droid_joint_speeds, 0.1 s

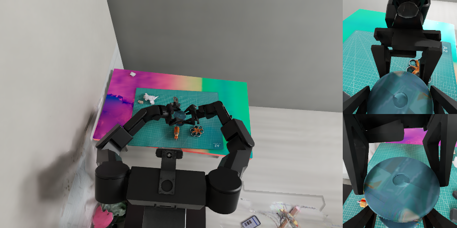R joints -54 24 53 -52 -22 79 -8, 474 -62 114, -16 91 -39, 99 17 -1, 54. L joints 41 -20 -46 83 48 -34 -40, 474 -42 151, 23 -85 -47, -96 -27 0, 74. Camera -159 -8 1228, 51 1 -86, 7 -100 2

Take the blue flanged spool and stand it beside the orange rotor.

[0.06, 0.34, 0.42, -0.43, -1.30, -0.89, 1.27, 0.56, -0.46, -0.23, 0.23, 0.59, -0.25, 0.72, -0.13, 0.36]
